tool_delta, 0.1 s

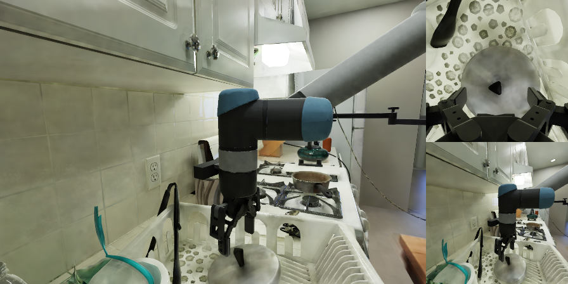R 46 268 394, 0 100 0, 65 0 76, 85. Camera 380, 0 15 99, 100 2 0

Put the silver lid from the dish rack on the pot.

R499499503500500500496
